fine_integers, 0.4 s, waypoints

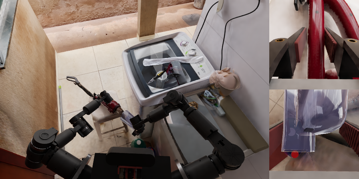R 373 -23 -289, 41 4 -91, 77 -55 33, 82. L 664 366 -382, 31 26 -91, 76 -65 7, 30. Camera -136 -19 1014, 57 3 -82, 5 -100 0
37295,-2275,-28879,25593,13973,5755,8236,66447,36587,-38190,-26887,-12626,-6101,2967

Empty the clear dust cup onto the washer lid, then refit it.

37625,-1872,-29139,25532,14045,5913,4173,66509,37126,-38198,-26782,-12664,-6135,0
